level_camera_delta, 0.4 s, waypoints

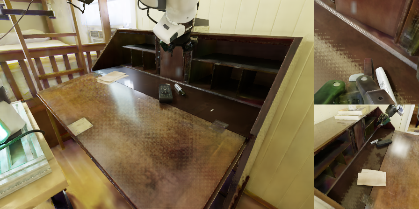R 86 118 674, 8 67 73, 100 -2 -9, 45. Camera 286, 0 48 88, 100 0 0

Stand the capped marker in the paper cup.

R520600477488473502501
